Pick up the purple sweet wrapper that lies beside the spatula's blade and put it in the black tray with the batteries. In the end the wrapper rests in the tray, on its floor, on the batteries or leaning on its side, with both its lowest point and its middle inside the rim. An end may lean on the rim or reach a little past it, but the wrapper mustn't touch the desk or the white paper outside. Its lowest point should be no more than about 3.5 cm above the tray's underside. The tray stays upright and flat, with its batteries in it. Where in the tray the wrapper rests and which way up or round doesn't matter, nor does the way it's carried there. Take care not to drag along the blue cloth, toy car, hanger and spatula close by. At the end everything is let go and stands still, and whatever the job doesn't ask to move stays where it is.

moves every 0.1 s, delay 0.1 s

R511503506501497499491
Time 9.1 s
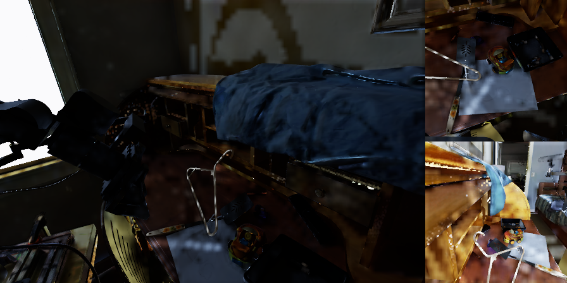C523 R463573334564573521534498406073

R522505511501494498491
R534509517502491497488
R542516522502488498500
R541518521502488498495
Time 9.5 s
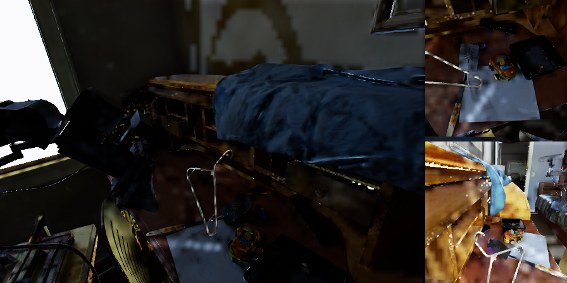C523 R470574338566571526539498408052

R542518521502488497496
R542516522503487496491
R542515521503487496500
R542518521503487496495
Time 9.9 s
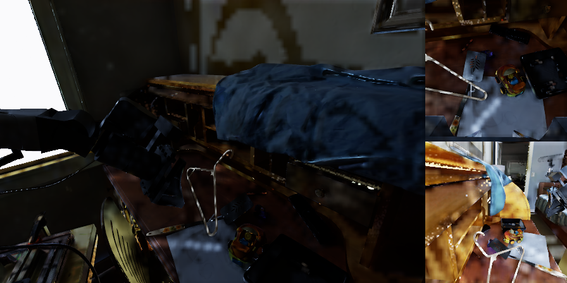C523 R482578345564568535549499413048

R541520521503487497491
R539521521504488497500
R539522521504487497495
R539524521504487497491
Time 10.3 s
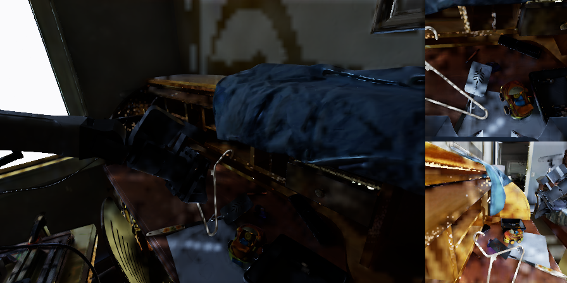C523 R493582351562564544558500418034

R538524520504488497500
R537526520504488498494
R536529520504487498491
R535529520504488498500
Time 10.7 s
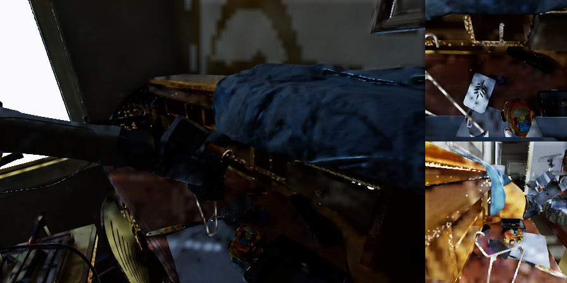C523 R505587358559560554566501425018

R534532519504488499500
R533534519504488499500
R532534518504488500500
R531537517505488500500
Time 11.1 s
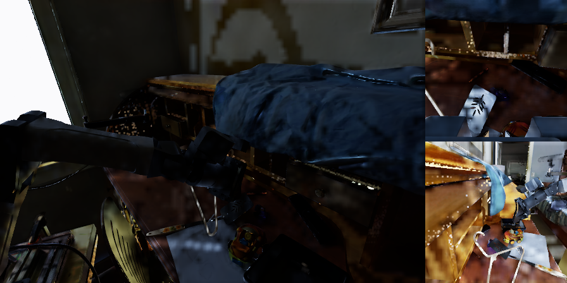C523 R516593364555555563574502433023

R530540518505487500500
R527541516505488500500
R523543515504489501500
R519542513504490502500
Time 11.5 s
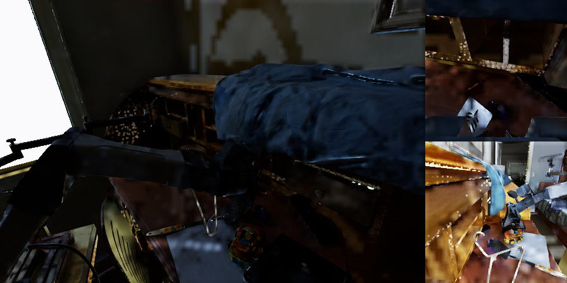C523 R526600370550550571581504441023

R516540511504491502500
R510535507503492502500
R506535503502494503500
R504534502502495503500
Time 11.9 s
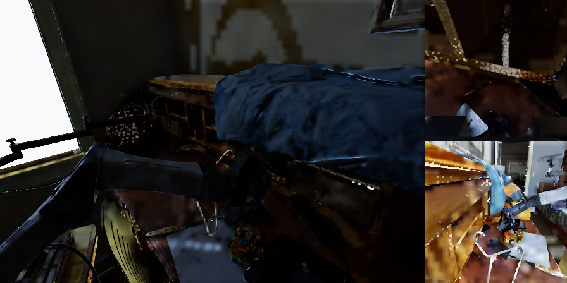C523 R531605375545546576585505447023

R504533501502495503500
R503534500501496503500
R503534499501496503500
R502531497500497503500
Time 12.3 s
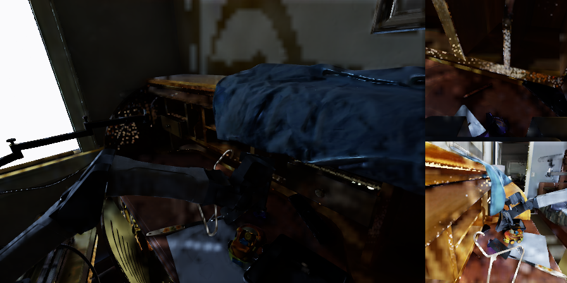C523 R532608376543544579587505450023

R501531497500498503500
R500532496500498503500
R499533497501498503500
R498534496500498504500
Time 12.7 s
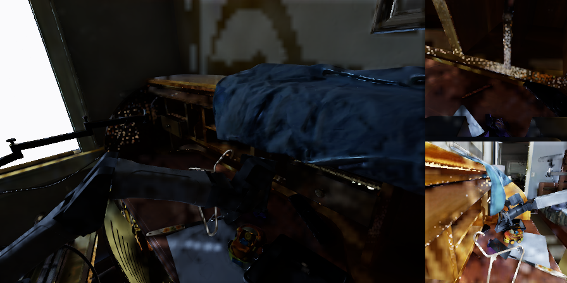C523 R533609377542542580588504452023

R497534495500499505500
R496535494499499506500
R496535494499499506500
R496535494499499507500
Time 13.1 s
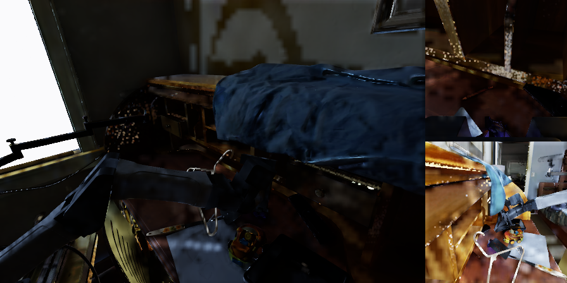C523 R533608377542541581588504452023

R496535494499499507500
R496532494498500506500
R497520496499500504500
R497505498
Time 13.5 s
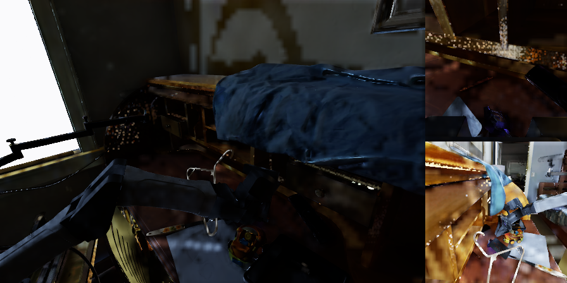C523 R533617376540544580588508452023

R497499500
R497499501
R498499500
R498500500
R498499500
R498499500
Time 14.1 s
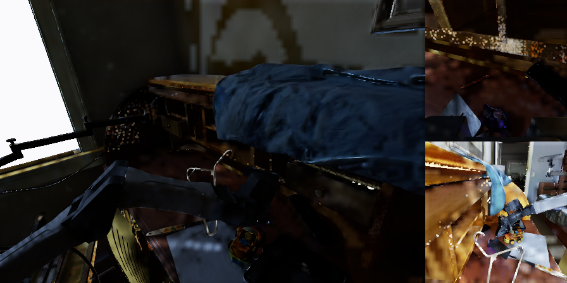C523 R533618376539544581588508453023

R499498500
R499496501
R500495501
R500495501
R500495501500500499477
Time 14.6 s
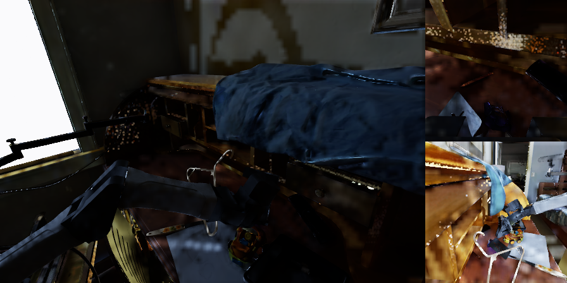C523 R532619375539545581588509453023

R500496501500500499477
R500496501500500499491
R501495501
R501494501
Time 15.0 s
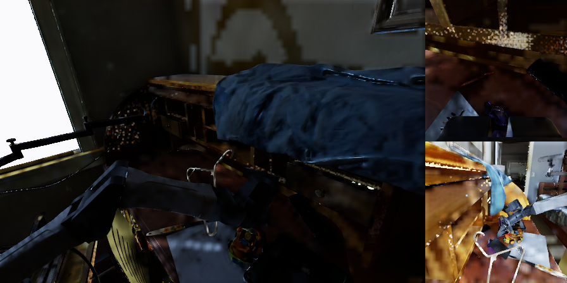C523 R532619375539545581588509453000

R501494501
R508486505501501497500
R515478510501502495500
R519475514502502494500
R521479516502503494500
R513501514500503499500
R504529513499503505500
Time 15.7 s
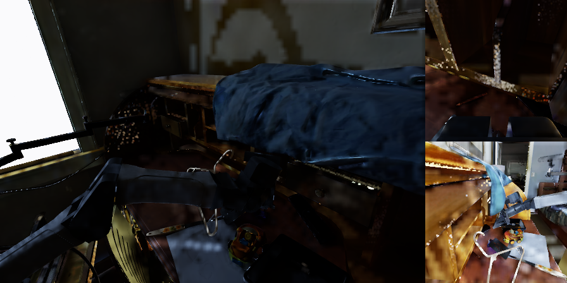C523 R539601378545535582588497453000

R500547512498503510500
R499550510497503511500
R500543508498503509500
R499535506498503508500
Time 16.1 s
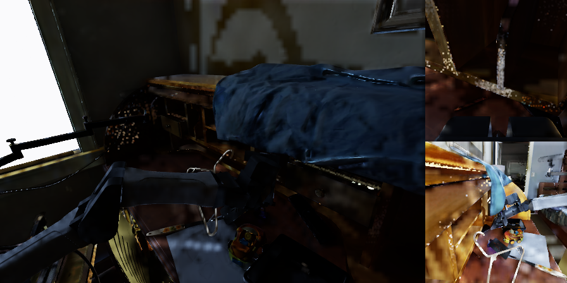C523 R539608381543538582588500453000

R499530506499503507500
R499531506499503507500
R499531506499503507500
R500531505498502506500
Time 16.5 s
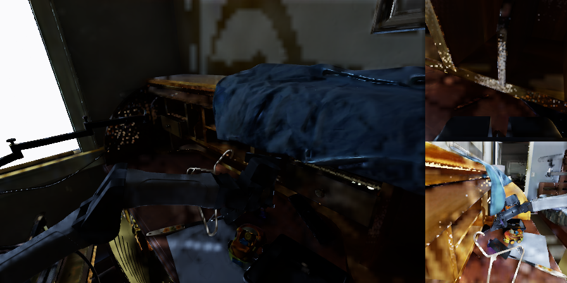C523 R538609382543538582588501453000

R500530504498502506500
R500529503498502506500
R499528503498502506500
R500527503499502505500
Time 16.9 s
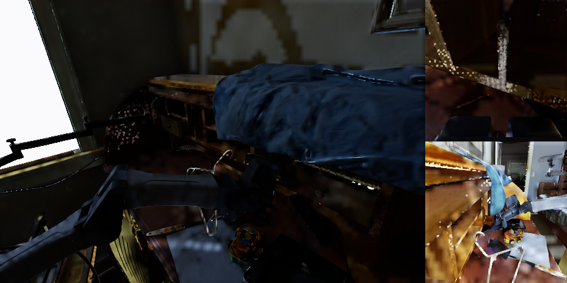C523 R539610382543539582588501453000

R498525503499502506500
R498520502499502505500
R499509501499501503500
R501498500
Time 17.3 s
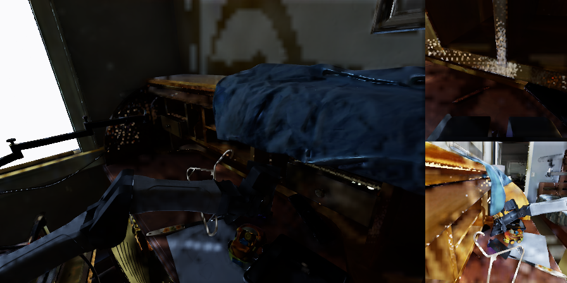C523 R537618383542543580587506451000

R503492500
R502492500
R501496499
hold
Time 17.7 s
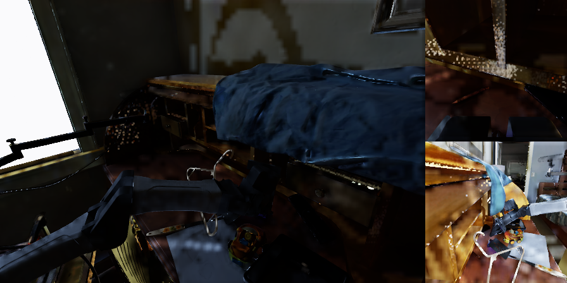C523 R538617383542542580587505451000

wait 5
R499503500
R498508500500500501500
R497513501
R496517502499500502500
R497515503
R498511504500499501500
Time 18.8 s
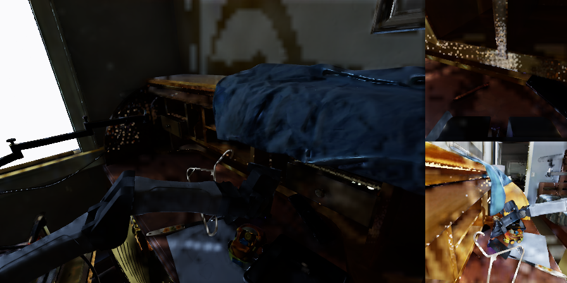C523 R537619383542544580587507451000

R497513505
R497516506
R497516505
R497518505500499502500
R496520505
R496521505
R496520505
R496518505
